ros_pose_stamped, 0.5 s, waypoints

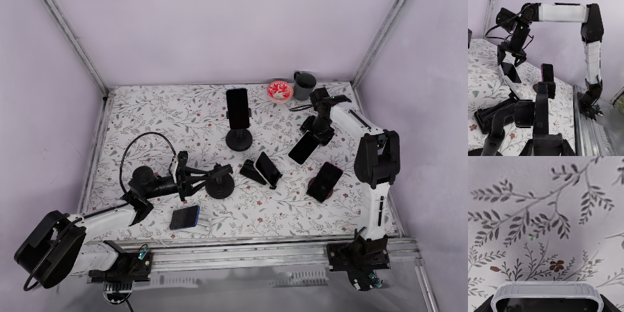R 444 -317 40, 9 -1 -100, -68 -73 -6, 76. L 221 98 201, 19 -98 -3, -89 -19 41, 24. Camera -107 32 971, 46 -3 -89, -4 -100 1
right_pose: {position: {x: 0.4436, y: -0.3165, z: 0.0397}, orientation: {x: -0.929, y: 0.368, z: -0.043, w: 0.013}}
right_gripper: {position: 0.0755}
left_pose: {position: {x: 0.2211, y: 0.0982, z: 0.2013}, orientation: {x: 0.638, y: -0.330, z: 0.434, w: 0.544}}
left_gripper: {position: 0.0245}

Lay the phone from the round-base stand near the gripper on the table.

right_pose: {position: {x: 0.4230, y: -0.3214, z: 0.0156}, orientation: {x: -0.926, y: 0.377, z: -0.001, w: -0.003}}
right_gripper: {position: 0.0345}
left_pose: {position: {x: 0.2211, y: 0.0982, z: 0.2013}, orientation: {x: 0.639, y: -0.330, z: 0.434, w: 0.543}}
left_gripper: {position: 0.0000}
